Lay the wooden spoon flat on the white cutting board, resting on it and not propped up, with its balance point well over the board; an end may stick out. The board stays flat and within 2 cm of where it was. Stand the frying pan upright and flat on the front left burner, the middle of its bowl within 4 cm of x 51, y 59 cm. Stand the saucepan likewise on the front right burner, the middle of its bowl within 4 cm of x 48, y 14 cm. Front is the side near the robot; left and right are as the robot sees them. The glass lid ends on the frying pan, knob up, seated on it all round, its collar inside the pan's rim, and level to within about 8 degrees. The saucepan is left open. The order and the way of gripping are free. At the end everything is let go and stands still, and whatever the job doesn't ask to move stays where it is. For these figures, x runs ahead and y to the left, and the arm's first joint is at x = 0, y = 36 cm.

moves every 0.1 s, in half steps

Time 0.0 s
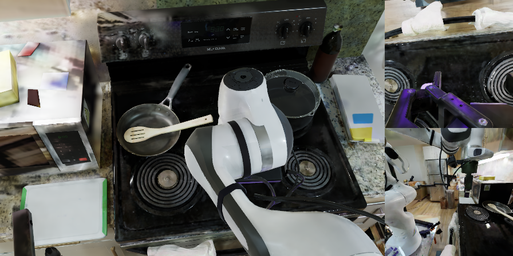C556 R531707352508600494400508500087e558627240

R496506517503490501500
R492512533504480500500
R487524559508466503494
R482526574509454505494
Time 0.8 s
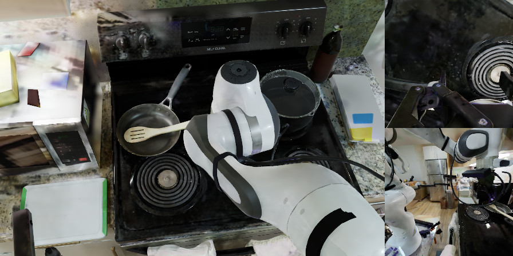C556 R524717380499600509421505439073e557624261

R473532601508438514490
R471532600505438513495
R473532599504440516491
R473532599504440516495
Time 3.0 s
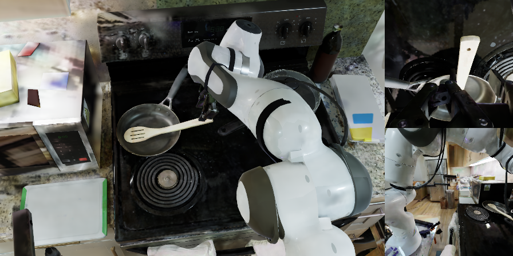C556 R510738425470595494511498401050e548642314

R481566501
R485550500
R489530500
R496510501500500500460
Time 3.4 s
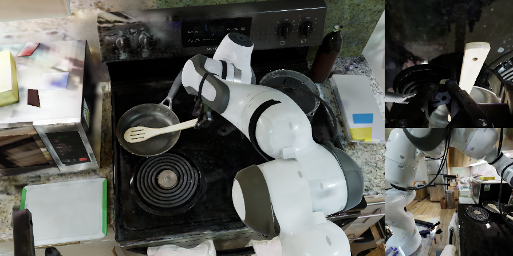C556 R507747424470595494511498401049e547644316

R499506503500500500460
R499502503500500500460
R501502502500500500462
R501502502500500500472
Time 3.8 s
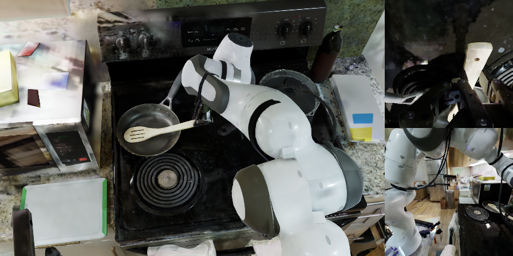C556 R507747424470595494511498401024e547644317

R501502502500500500475
R501502502500500500475
R500482500500500504475
R500462500499500509490
R496438474500500515490
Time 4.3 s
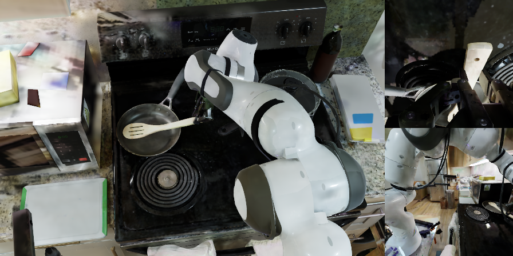C556 R507743424466594494511498401024e548642315

R491432445500500517490
R485468403500502511490
R482504378
R468528371503502501490
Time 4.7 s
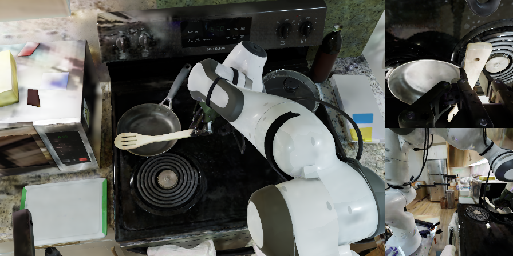C556 R503738404460591493511497401024e550633300

R460520378504504505490
R441516394502504506490
R422522406
R395524432501504502490
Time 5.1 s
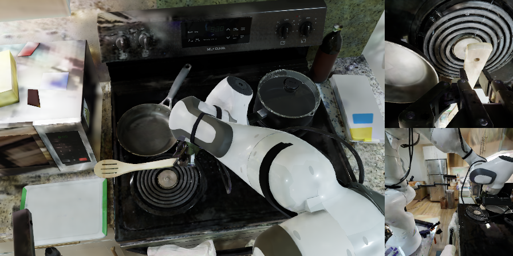C556 R489742383457590494509498400024e549627287

R388524450
R385522464501504504490
R382524469
R379524473501504504490
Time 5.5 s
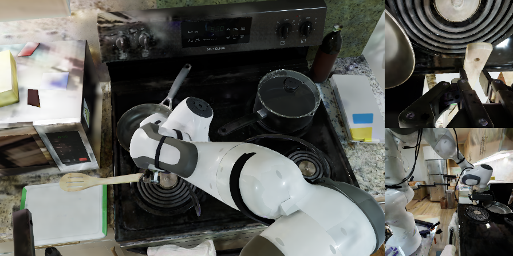C556 R464747374455589496507499400024e543629288

R379520473
R381522470501504504490
R381522470
R383526471501502504490
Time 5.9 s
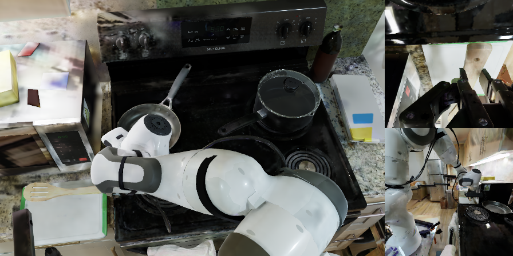C556 R438752367453588497506499400024e535634295

R384530473
R421556484501502502490
R454580492
R490584502
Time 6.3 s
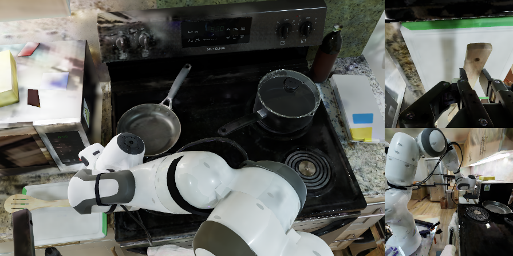C556 R424765363452588497505499400024e526641303

R494568502
R496540501
R498528501
R496510501
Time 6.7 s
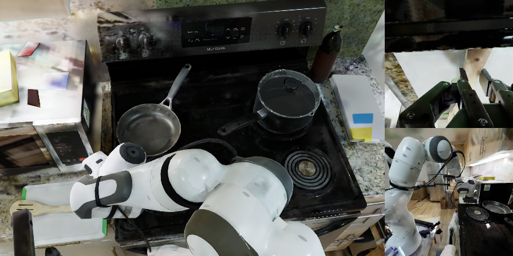C556 R424775363452588497505499400024e523646308

hold
R498496501
hold
hold
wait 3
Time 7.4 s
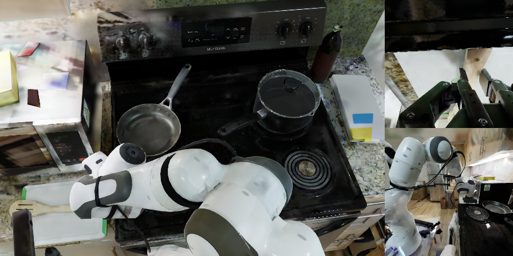C556 R423774363452588497505500400024e523647308

R500498500500502500520
R500500500500502500520
R500500500500500500520
R500500500500500500513
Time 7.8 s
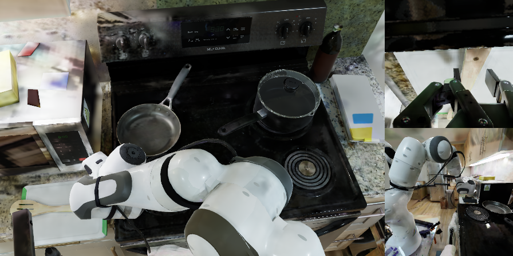C556 R423774363452587498504500400042e523646308

hold
hold
hold
R511482500
R522462500
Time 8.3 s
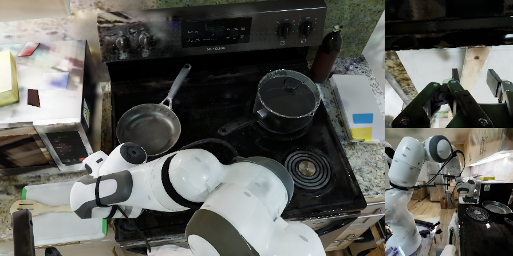C556 R424772364451587498504500400044e524645307

R543432505497502499500
R556418512497504497500
R576418539491512495500
R588428560486520491500
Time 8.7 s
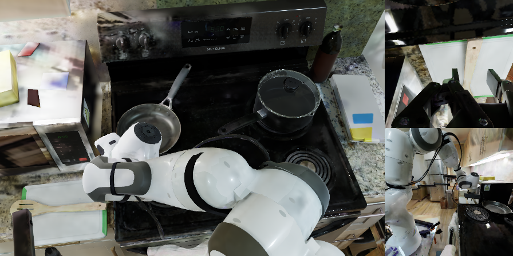C556 R437755370453588498496496400044e533636299

R589450583482526488493
R584462593480530488493
R580472598477532492490
R582474599476532492500
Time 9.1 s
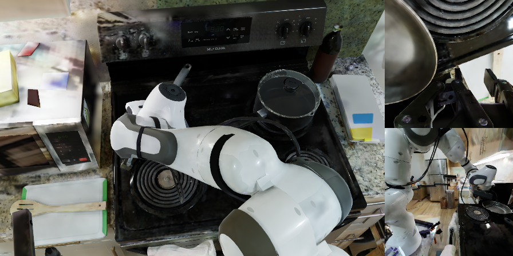C556 R456747390458591495472482406036e538636301

R584478602476532494500
R579482602476532494500
R581490601476534499500
R582492603474534500500
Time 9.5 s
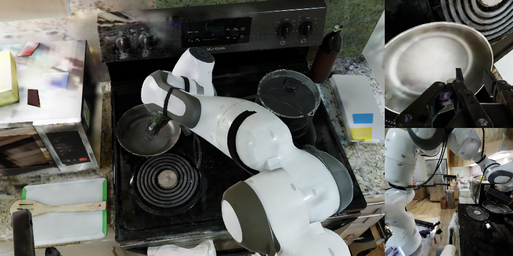C556 R475743411458590490448467421034e542642312

R581496601474534504500
R577498603474534506500
R568500591479530506500
R559500578483526505500
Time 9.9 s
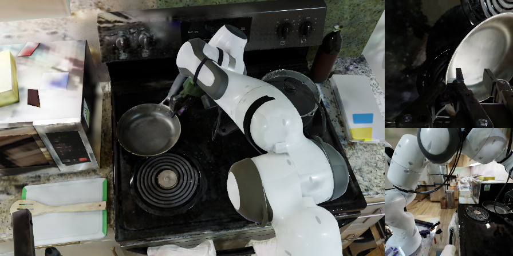C556 R492743431452586486432453443034e546653325

R536498552489518504500
R525498535493512503500
R508500516496506501500
R500500506
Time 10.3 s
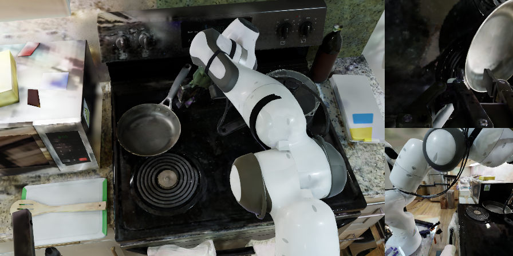C556 R496743438449585486429449451034e548659330

hold
hold
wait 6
R490518497
R479536495498498501500
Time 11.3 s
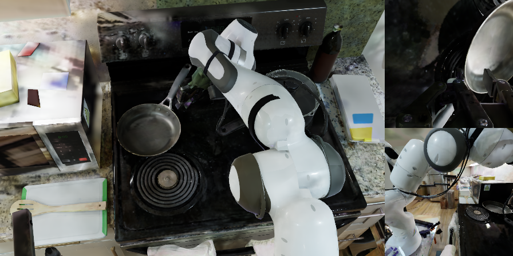C556 R495745437449585485430449451034e548660331

R467560492
R460564492
R469548493
R479530495
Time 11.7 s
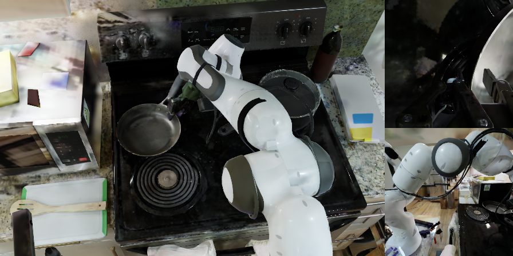C556 R488757435449585485430449451034e545664333

R495510498501502502465
R499502498501500502465
R500498500500500500468
R499496498500500500478
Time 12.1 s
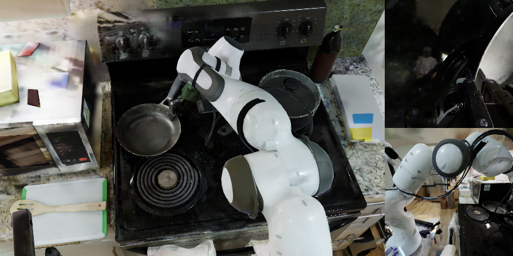C556 R488758435448584485430448451008e545664333

R499498498500500500488
R499500498500500500494
R499500498500500500495
R501500497500500500495
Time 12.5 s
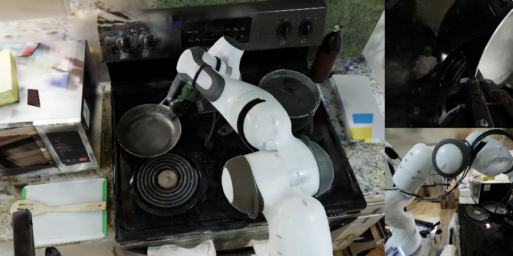C556 R487757435448584485430448451005e545663332

R502480495
R503460492
R509430475500502500495
R517414457499504503495
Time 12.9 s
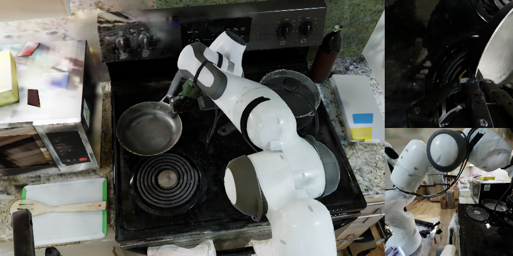C556 R489749432449585485429449451005e546657328

R534438418500508500495
R542466395501512502495
R547492380503516501495
R546492383503516501495
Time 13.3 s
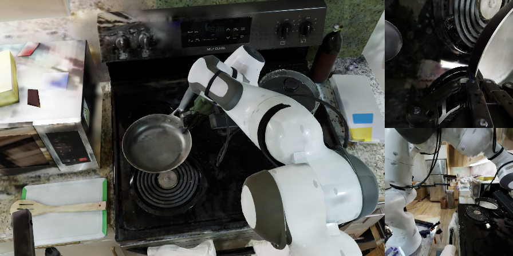C556 R498743410448585489425449458005e550638309

R545496392503514501495
R540504396503512501495
R524532437503508501495
R510552472
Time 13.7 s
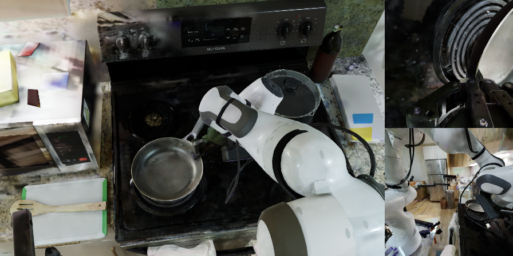C556 R506748391449586493422450463005e552629293

R498554505
R497544510
R497518508
R496506506
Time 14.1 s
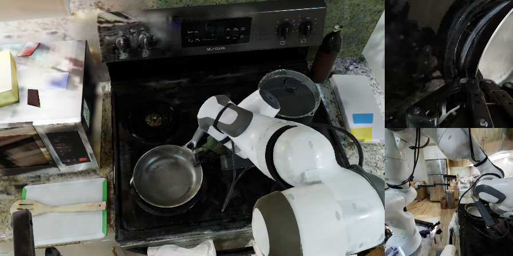C556 R506757391448585494422450463005e552632298

R498500505
R498500505
R498498505
R498498505
R498498505
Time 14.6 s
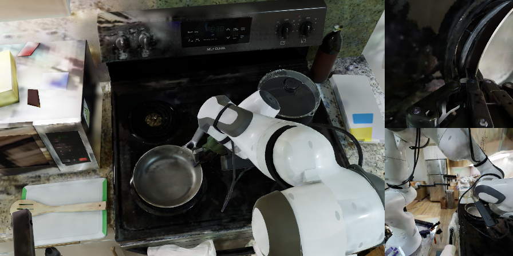C556 R506757391448585494422450463005e552632299

R498498505
R498498505
R499498503
hold
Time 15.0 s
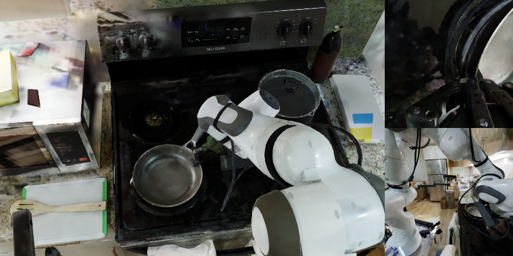C556 R506757391448585494422450463005e552632299

hold
hold
R500498500501502502523
R500498500501502502523
R502498499500500500521
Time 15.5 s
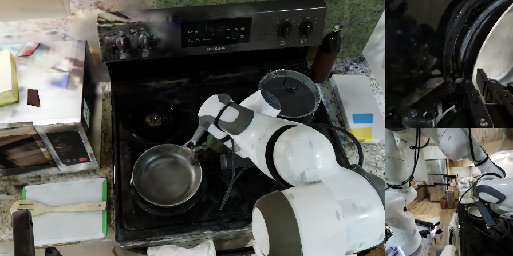C556 R506756392447584495423449463020e552632299

R502506495497500499512
R501506497
hold
hold
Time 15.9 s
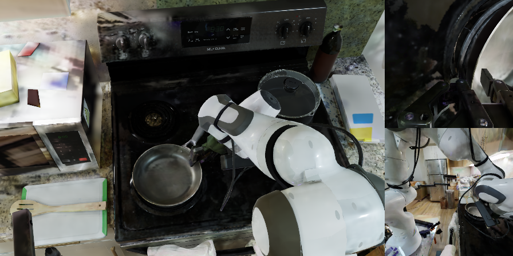C556 R506757391447585494422449463027e552631298

hold
R512484502
R523466504
R543436506499500498500
R555420508
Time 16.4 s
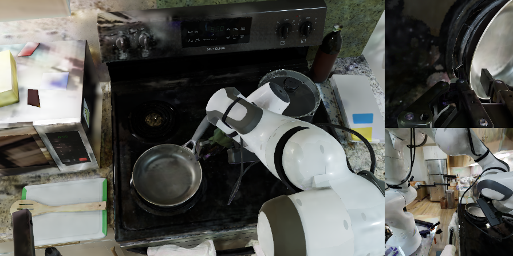C556 R512748393447585495422449464027e554630295

R570412524499500492511
R582414539499500487511
R587424556499502481522
R588434564498502479514
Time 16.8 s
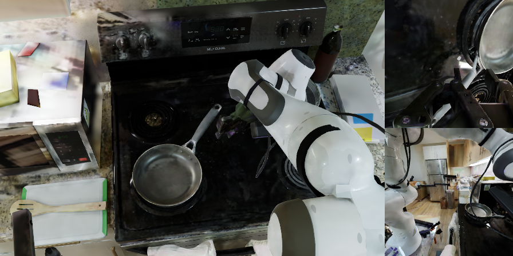C556 R529731403456590497417458464044e557629292

R589446572499502477526
R590450576500502478516
R597456576500502478522
R597460578497502477515
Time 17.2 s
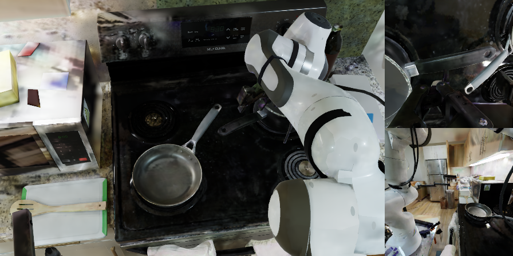C556 R549720419471596499410473465071e559633301

R599472581499502475512
R598478584499502477500
R599488581500502478500
R601492581500500478500
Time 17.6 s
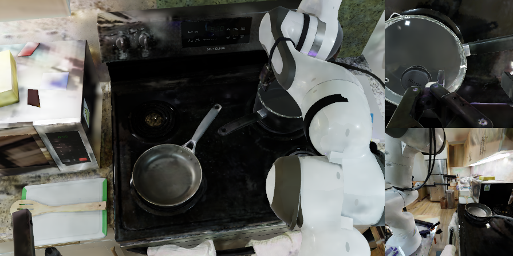C556 R570717436488599500407488466079e562643316

R586498571498500479500
R572498562498500484500
R551494542499500487500
R537494528499500492500
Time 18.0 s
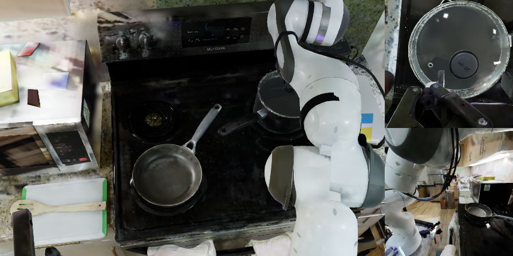C556 R584717447498600500406498466079e565657329

R514494509
R505496502
hold
hold
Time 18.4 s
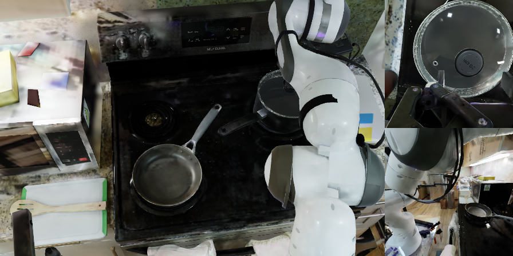C556 R585717449499600499406499466079e566660331

hold
R501518497
R501536497
R500558500
R500564500
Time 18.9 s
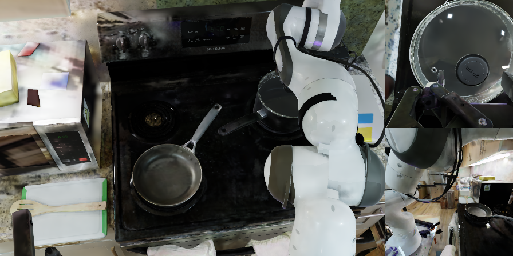C556 R585726448499600499406499466079e565659330

R500548500
R500532500
R500510500502500499460
R500502500502500499460
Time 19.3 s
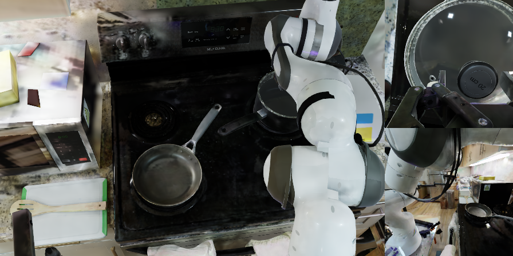C556 R586732448499600499406499466071e565658330

R500498500500500500460
R500498500500500500460
R500500500500500500460
R501500502500500500460
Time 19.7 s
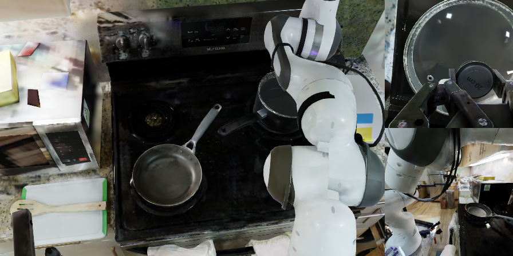C556 R585731448499600499406499466052e565658330

R501500502500500500460
R501480502500500500460
R501458502
R497420497
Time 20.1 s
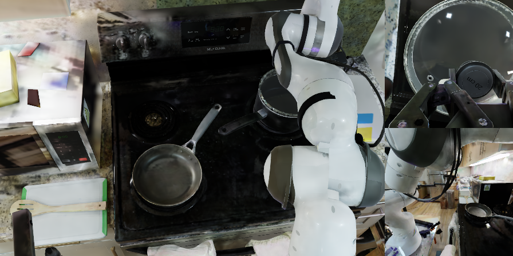C556 R586727448499600499406499466052e565657329

R491398493
R447424465
R409462439
R381498418
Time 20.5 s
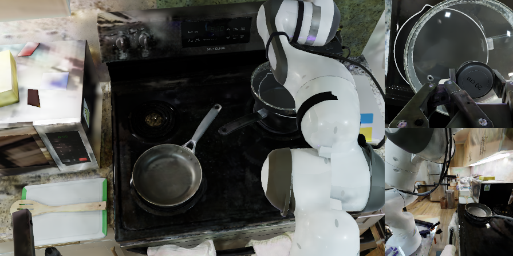C556 R573714440499600499406499466052e561648322

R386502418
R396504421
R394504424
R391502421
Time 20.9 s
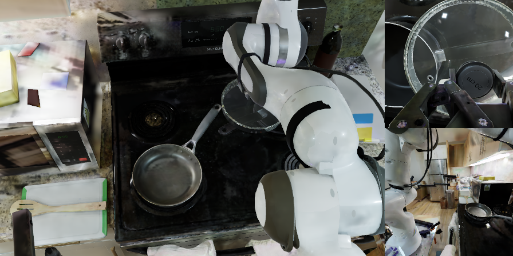C556 R549716424499600499406499466052e554635305

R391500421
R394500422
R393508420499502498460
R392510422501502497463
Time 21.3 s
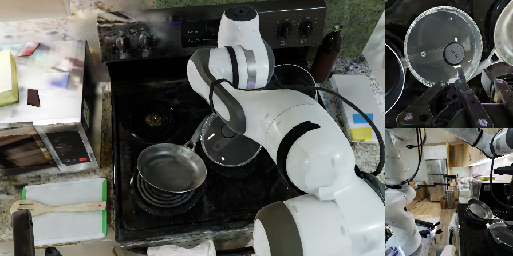C556 R525716408500600499406500466024e551629293

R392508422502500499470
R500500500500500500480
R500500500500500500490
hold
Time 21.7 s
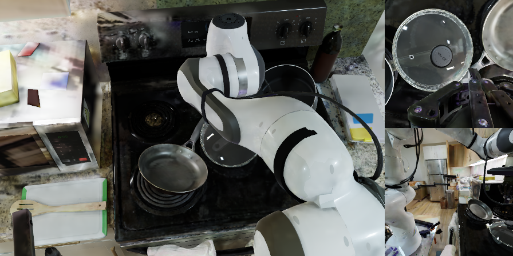C556 R519717405500600500406500466000e551628290

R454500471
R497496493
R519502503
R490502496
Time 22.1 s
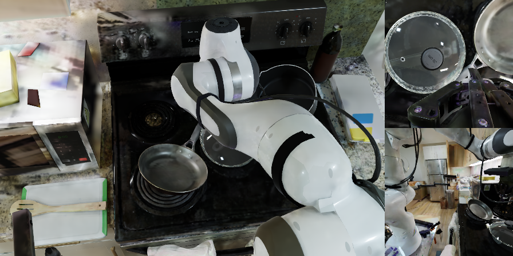C556 R517717403500600500406500466000e550628289

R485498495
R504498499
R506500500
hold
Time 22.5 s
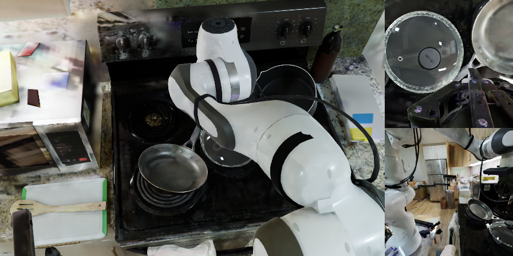C556 R516717402500600500406500466000e550628289

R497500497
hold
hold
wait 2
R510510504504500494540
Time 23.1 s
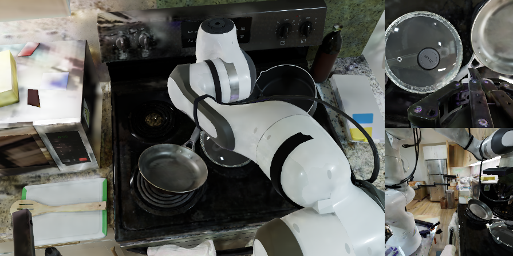C556 R517717402501600500406501466001e550628288

R519520510511500489540
R534536515518500480540
R541544516523502476540
R544546519522502474540
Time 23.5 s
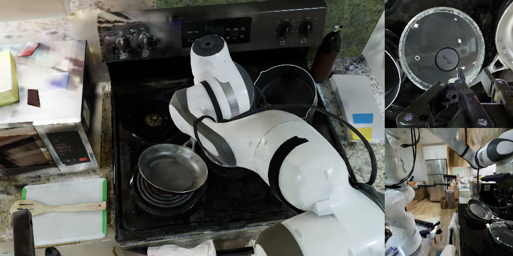C556 R524724405515598512407518468035e550627287

R542542518521502477540
R531528513517502483540
R520520512513502489530
R509508505504500494521
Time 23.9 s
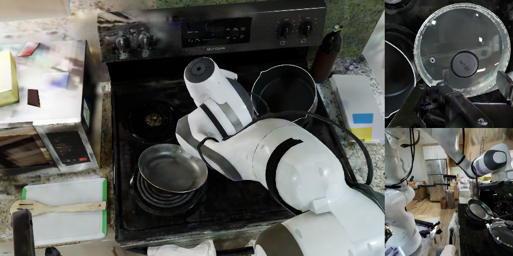C556 R530730407526594522409532472072e550627287

R501502504501500497511
hold
hold
hold
hold
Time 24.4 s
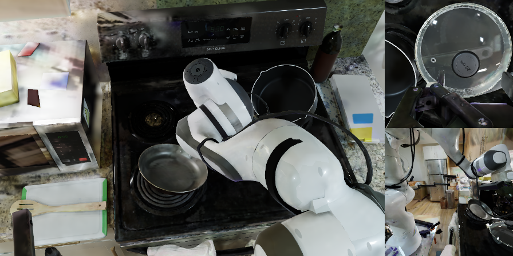C556 R530730408527594522410532472079e550627287

hold
hold
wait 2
R507518506
R512536515
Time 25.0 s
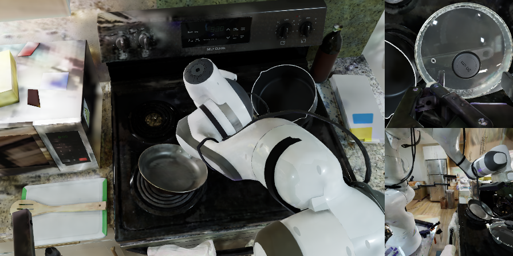C556 R530732408527594522410532472079e550628288

R517558521502498499500
R519564520
R513550512
R508532510
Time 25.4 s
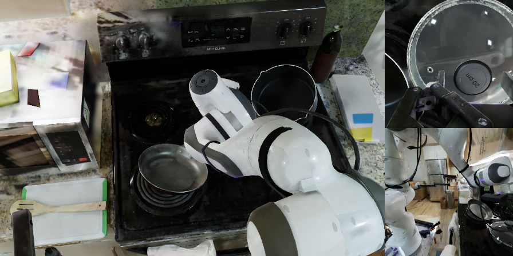C556 R534744412527594522410533471079e549630295

R503510503502500499460
R501502502502500499460
R500500500500500500460
R500500500501500502460
